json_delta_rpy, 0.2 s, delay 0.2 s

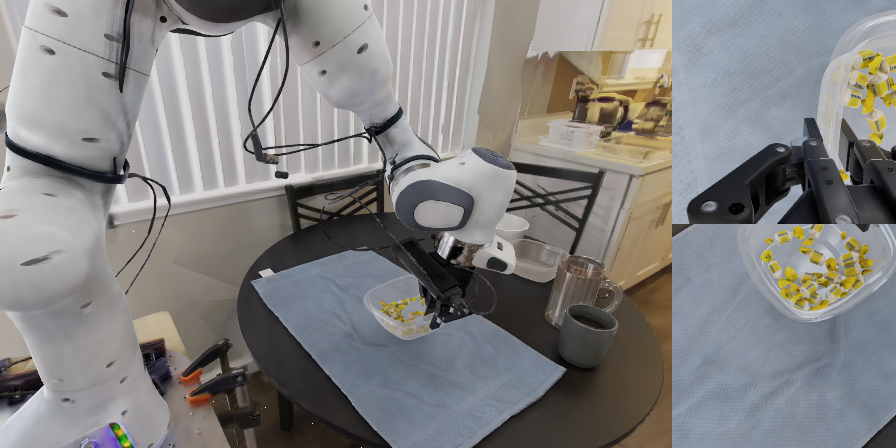R 546 -109 117, -1 21 -98, 12 97 21, 17. Camera 51 -501 582, 51 76 -40, 83 -56 1

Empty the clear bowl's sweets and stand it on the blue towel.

{"arm": {"position": {"x": 17.6, "y": 8.7, "z": 2.9}, "rotation": {"roll": -1.3, "pitch": -1.2, "yaw": -0.4}, "grip": 0.00}}
